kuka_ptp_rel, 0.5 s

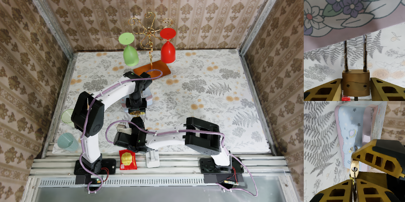R joints 79 117 75 -21 61 -36, 213 97 91, 90 8 -44, 43 14 89, 2. L joints -39 109 85 -73 5 -37, 255 99 77, -15 0 -99, 4 -100 -1, 28. Camera -165 6 938, 49 2 -87, -1 -100 -3

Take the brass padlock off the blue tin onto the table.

R: PTP_REL {A1 -0.35, A2 0.21, A3 -0.16, A4 0.91, A5 -0.15, A6 -0.62}
R: GRIP(0.0)
L: GRIP(0.0)
